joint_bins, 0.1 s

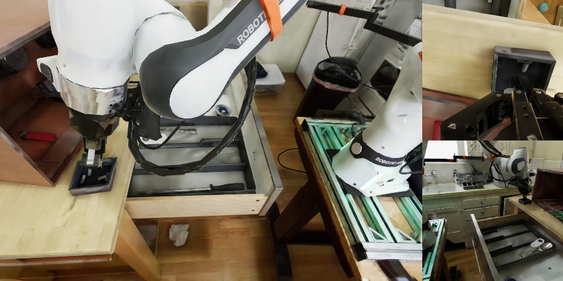R joints -16 29 29 -103 -23 146 12, 717 135 52, 31 7 -95, -21 98 0, 6. Camera 494 381 414, -3 -67 -74, -100 -2 6

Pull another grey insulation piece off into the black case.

128 128 128 128 128 128 128 0
